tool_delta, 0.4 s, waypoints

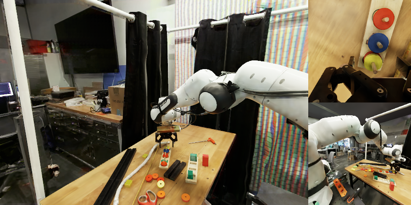R 60 523 914, 1 100 -3, -100 1 1, 76. Camera 561, -1 22 97, 100 5 0

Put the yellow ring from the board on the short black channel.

R490500501499497500501
